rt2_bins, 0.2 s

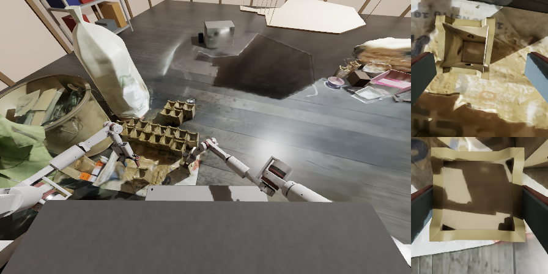R 510 151 144, 12 41 -90, 95 -30 -1, 69. L 447 489 207, -31 -6 -95, 0 100 -7, 78. Base. Camera 117 0 1046, 56 1 -83, 1 -100 0

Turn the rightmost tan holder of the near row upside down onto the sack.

0 128 128 120 128 128 128 163 127 127 127 128 128 128 0 128 128 128
